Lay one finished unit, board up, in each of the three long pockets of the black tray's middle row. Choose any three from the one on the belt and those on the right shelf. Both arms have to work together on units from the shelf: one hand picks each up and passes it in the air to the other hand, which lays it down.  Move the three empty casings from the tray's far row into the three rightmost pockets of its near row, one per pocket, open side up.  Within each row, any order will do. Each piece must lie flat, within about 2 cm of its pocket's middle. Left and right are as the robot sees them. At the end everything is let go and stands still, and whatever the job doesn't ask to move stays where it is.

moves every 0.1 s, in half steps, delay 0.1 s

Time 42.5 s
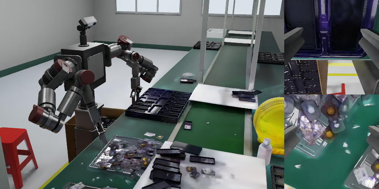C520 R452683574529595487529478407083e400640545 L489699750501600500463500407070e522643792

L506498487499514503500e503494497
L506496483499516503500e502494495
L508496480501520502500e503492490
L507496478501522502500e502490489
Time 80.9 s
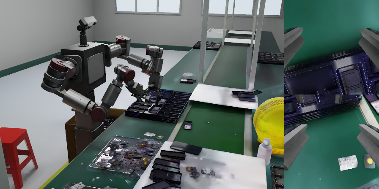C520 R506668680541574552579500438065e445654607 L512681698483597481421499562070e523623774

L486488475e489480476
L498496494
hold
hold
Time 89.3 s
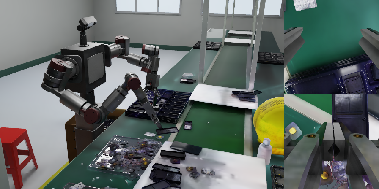C520 R520686644543588521537504407001e445651596 L511679695485597481422500563070e520619769

R421496705497436499500e519496563
R405498663497444499500e512496555
R375504673493434498500e512494560
R396504628495448498500e509494548
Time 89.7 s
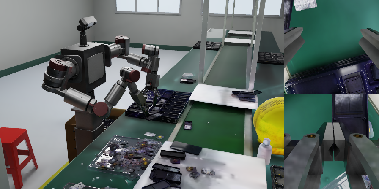C520 R500686680531588535573502431001e448650605 L511679695485597481422500563070e520619769

R457500550497480499500e503498520
R493498509
hold
hold
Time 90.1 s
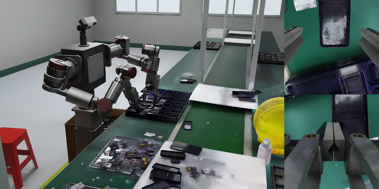C520 R494686686529588537579500438001e449649611 L511679695485597481422500563070e520619769

hold
R504480500
R507460502500504500500
R507456502e506488534
R505464502e499496537
R500476504
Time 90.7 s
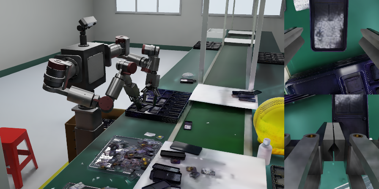C520 R496678685530588536577500437001e451646614 L511679695485597481422500563070e520619769

R499482503
R500492500
Re494506513
Re494508513
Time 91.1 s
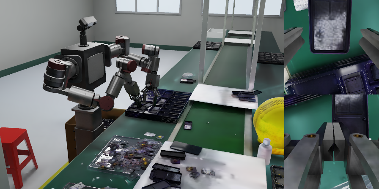C520 R496676685530588536577499437001e451646617 L511679695485597481422500563070e520619769

hold
hold
hold
L499500498500500500469
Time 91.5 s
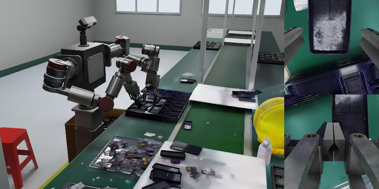C520 R496676685530588536577500437001e451646618 L511679695485597481422500563070e520619769

L499500498500500500469
L500498500500500500479
L500500500500500500489
L500500500500500500489
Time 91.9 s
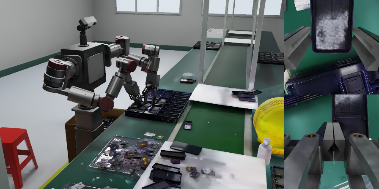C520 R496677685530589536578500437001e451646618 L511679695485597481422500562052e520619769

L498500501500500500489
R500500500500502500514
R500500500500502500514
R500500500500500500511
R501500502
hold
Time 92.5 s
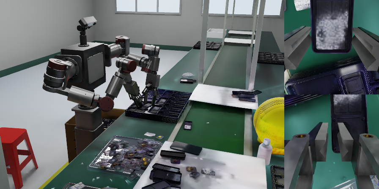C520 R496677685530589535577500436013e451646618 L511679695485597481422500562052e520619769

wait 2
R500486500
R500474500
R493464492500500500540
R485458482500500500540e505488513
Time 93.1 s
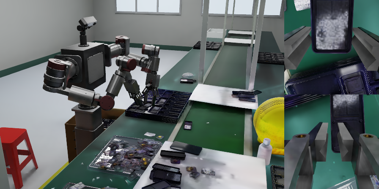C520 R495672685529589536577500436026e452644619 L511679695485597481422500562052e520619769

R491476488502500499540
R499494498502500499538
R500500500500500500526
R500500500500500500513
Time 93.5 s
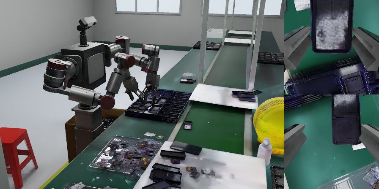C520 R494669683529588536577500436080e452643620 L511679695485597481422500562052e520619769

hold
hold
hold
L508502505e505506507
L528510524498498505490e512520526
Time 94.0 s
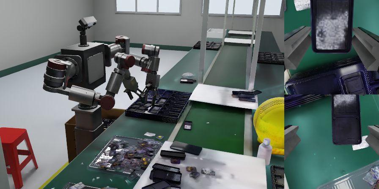C520 R494669683529588536577500436082e452643620 L511679695485597481422500563052e521621771

L553522551495496508490e524542553
L580536583495492510490e528558581
L600550620496490512490e527570605
L614560658495486510490e519578632
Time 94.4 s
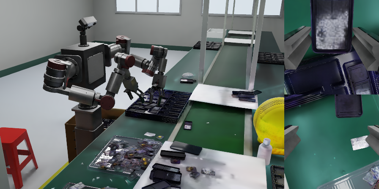C520 R494669683529588536577500436082e452643620 L526685711478595476421497561052e525630786

L620568696496480508490e507576651
L617572734501478504490e491568664
L602566767507476497490e476554669
L581550786512476493490e462536668
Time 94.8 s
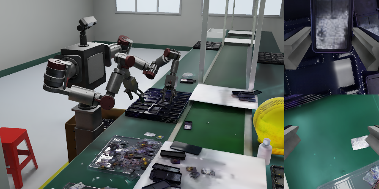C520 R494669683529588536577500436082e452643620 L550698756480594473414497551052e524643816

L560530792515476490490e452516659
L534508780519480489490e446500642
L513490753521484488490e449486620
L503476708520486490490e455480596
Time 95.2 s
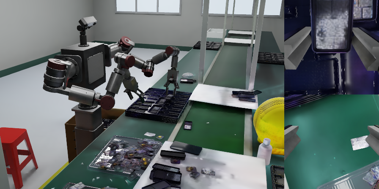C520 R494669683529588536577500436082e452643620 L559700813492598482408500540052e516645844

L495476658517490494490e466478568
L496482591509494497490e479486540
L497492537e491494516
L499498509
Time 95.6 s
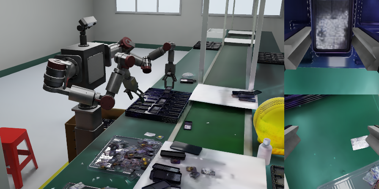C520 R494669683529588536577500436082e452643620 L558697835496599489406500535052e510642856

hold
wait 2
L499510503
L499520503
L499526503
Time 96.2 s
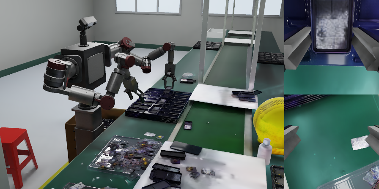C520 R494669683529588536577500436082e452643620 L558698836496599490406500535052e509643856

L499526503
L497526503e484502514
L497526503500500500490e484502514
L496522501
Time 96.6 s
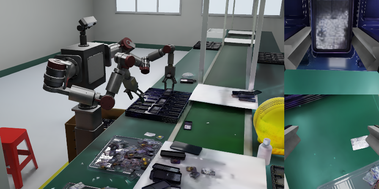C520 R494669683529588536577500436082e452643620 L559704836496599490407500536052e507644858

L498518501
L498512501
L498510501
L500506500500500500515
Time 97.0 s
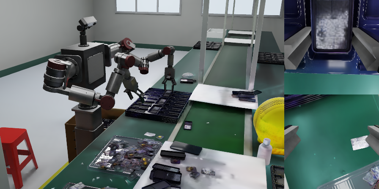C520 R494669683529588536577500436082e452643620 L558706836497599490406500535053e506645858

L500502500500500500515
L500500500500500500511
hold
hold
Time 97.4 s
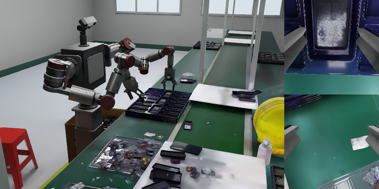C520 R494669683529588536577500436082e452643620 L558706836497599490406500535064e506645858

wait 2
L500490500
L500478500
L500448500500500500518
L502422499499500498518
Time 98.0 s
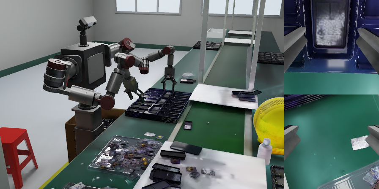C520 R494669683529588536577500436082e452643620 L558702837495599490406499535070e508642858

L506408498499500498512
L504408499
L506444498e513460512
L506482498e497478516
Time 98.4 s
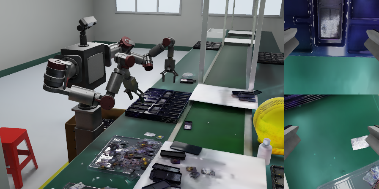C520 R494669683529588536577500436082e452643620 L558686836497599490407501536081e512636858

hold
hold
hold
hold
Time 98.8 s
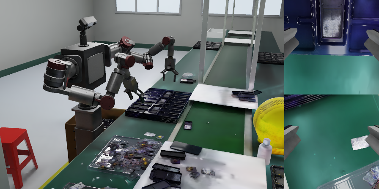C520 R494669683529588536577500436082e452643620 L558685836497599490407501536081e512634859

hold
hold
hold
hold
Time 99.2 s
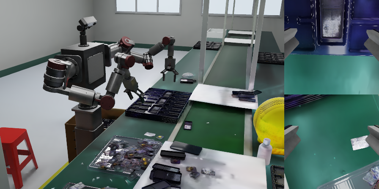C520 R494669683529588536577500436082e452643620 L558685836497599490407501535081e512634859

hold
hold
hold
hold
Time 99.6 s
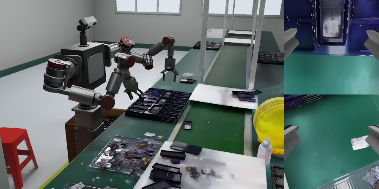C520 R494669683529588536577500436082e452643620 L558685836497599490406501535081e512634859

hold
hold
hold
hold
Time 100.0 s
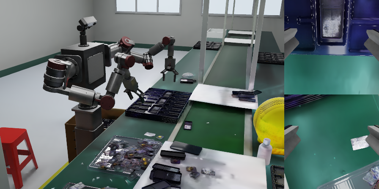C520 R494669683529588536577500436082e452643620 L558685836497599490406501535081e512634859

done
